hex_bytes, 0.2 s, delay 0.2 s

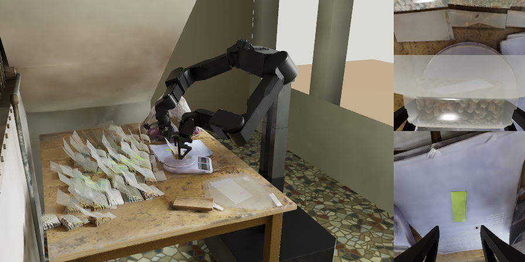R -152 725 1884, 19 98 3, -15 0 99, 48. L -84 729 1687, -27 96 -6, -22 0 97, 90. Camera 808, 0 34 94, 100 0 0

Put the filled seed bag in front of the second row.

8008008008008008007FF8426DA81981C7F87C42AE
